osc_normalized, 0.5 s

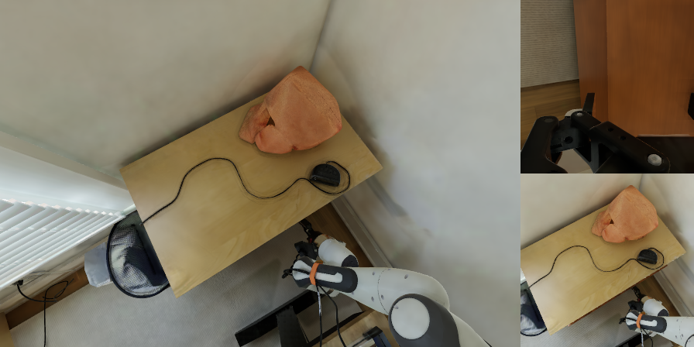R 419 -266 -320, 43 4 -90, 90 3 43, 88. Camera 490 -70 750, 24 -13 -96, -47 -88 0

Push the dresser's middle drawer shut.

[0.091, 0.002, -0.009, 0.011, -0.023, 0.003, -1.00]
